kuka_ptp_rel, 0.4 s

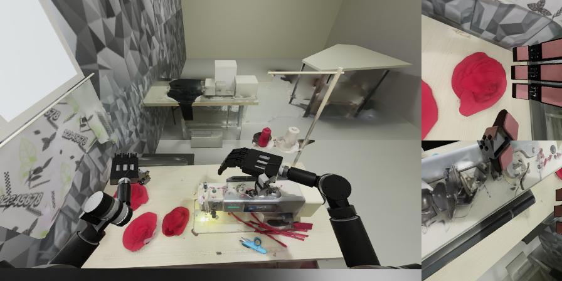R joints 122 -83 -102 -90 -109 -58 130, 529 -142 229, -39 80 -46, 90 22 -38, 109, tips -33 87 165, 44 203 221, 39 229 197, 40 249 165. L joints 59 77 123 86 46 -56 130, 624 392 143, 64 -44 -63, -44 -88 17, 42, tips -22 -99 157, -31 -140 156, -36 -161 132, -36 -179 105. Torso joints 13. Base. Camera 107 0 883, 73 1 -68, 0 -100 -1

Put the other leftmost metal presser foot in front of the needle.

R: PTP_REL {A1 -3.15, A2 -2.39, A3 0.96, A4 -2.87, A5 -9.72, A6 4.38, A7 4.77}
R: GRIP(108.3)
R: SET_thumb({thumb_x 2.3, thumb_y 0.4, thumb_z 0.7})
L: GRIP(41.6)
